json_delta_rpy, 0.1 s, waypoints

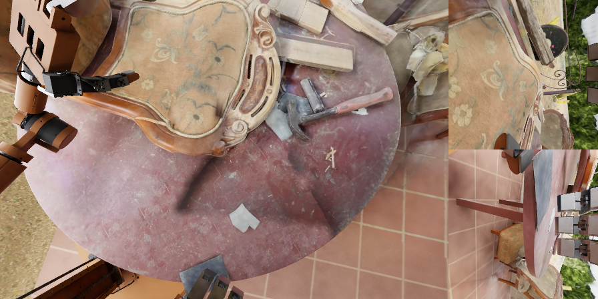R 256 -130 3, 44 29 -85, -90 19 -39, 68, tips -133 -45 138, -171 -124 132, -147 -153 130, -123 -179 117. L 402 435 190, 55 4 -83, 53 75 39, 121, tips -132 38 143, -216 178 107, -191 209 105, -161 232 94. Camera 433 63 565, 11 18 -98, 87 -50 1

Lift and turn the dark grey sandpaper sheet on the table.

{"right": {"position": {"x": 0.9, "y": 1.9, "z": 0.3}, "rotation": {"roll": -0.3, "pitch": 0.3, "yaw": 0.4}, "thumb": {"thumb_x": 0.0, "thumb_y": 0.1, "thumb_z": 0.1}, "middle": {"middle_x": -0.5, "middle_y": -0.4, "middle_z": -0.1}, "ring": {"ring_x": 0.2, "ring_y": 0.2, "ring_z": 0.1}}, "left": {"position": {"x": 0.1, "y": 0.0, "z": 0.2}, "thumb": {"thumb_x": 0.0, "thumb_y": -0.1, "thumb_z": 0.1}, "index": {"index_x": 0.6, "index_y": -0.4, "index_z": 0.6}, "middle": {"middle_x": 0.3, "middle_y": -0.2, "middle_z": 0.3}, "ring": {"ring_x": 0.7, "ring_y": -0.6, "ring_z": 0.7}}}
